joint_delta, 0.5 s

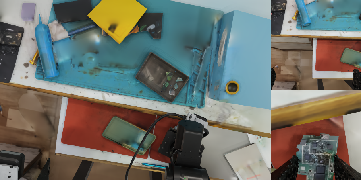R joints 4 99 62 -49 2 16, 310 -133 37, 9 -4 -100, -22 -98 2, 45. L joints 13 77 99 -83 5 10, 276 202 308, 48 2 -87, 3 -100 -1, 94. Camera 537 23 852, -15 -1 -99, 20 -98 -2

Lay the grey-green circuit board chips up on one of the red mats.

R500501457558495500497
